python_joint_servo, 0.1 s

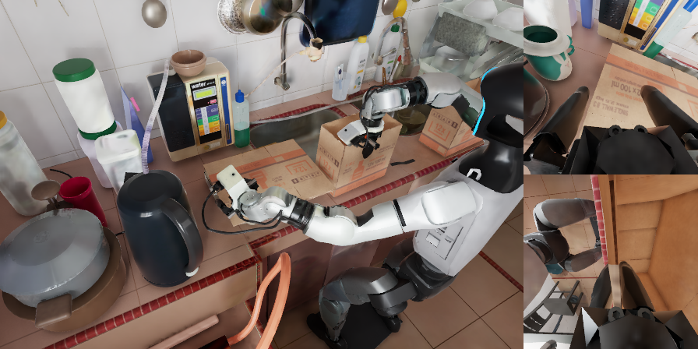R joints -111 -21 88 19 55 79 57, 279 -11 142, -1 -1 -100, 97 -24 -1, 6. L joints -43 51 19 45 -15 47 -43, 396 359 115, 83 -13 -54, 2 -96 26, 76. Camera -125 648 747, 58 -43 -69, -59 -81 0
right.servo_j([-1.932, -0.373, 1.538, 0.337, 0.968, 1.376, 0.989])
right.gripper.move(0.006)
left.servo_j([-0.742, 0.898, 0.332, 0.790, -0.254, 0.822, -0.744])
left.gripper.move(0.076)

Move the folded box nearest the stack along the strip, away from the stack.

right.servo_j([-1.927, -0.374, 1.531, 0.334, 0.975, 1.379, 0.986])
right.gripper.move(0.000)
